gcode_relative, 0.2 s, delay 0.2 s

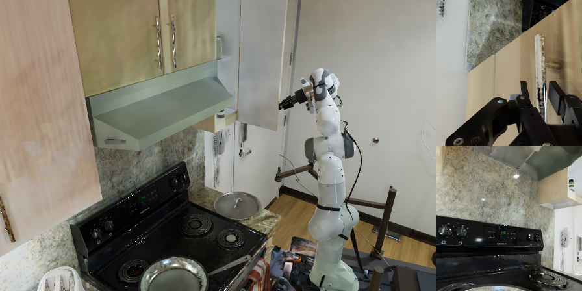R 367 -535 701, 85 17 -51, -20 98 0, 29. Camera 81 1318 1340, 30 -85 -43, -94 -33 0

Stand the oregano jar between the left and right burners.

G91 G1 X-11.0 Y30.4 Z5.8 A0.1 B0.9 C-4.5 S29.7
